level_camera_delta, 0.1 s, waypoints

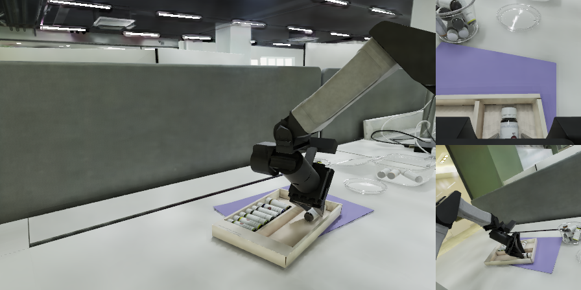R 230 310 639, 55 62 56, 72 -2 -69, 28. Camera 330, -1 21 98, 100 3 0

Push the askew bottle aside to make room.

R500500500500500500482
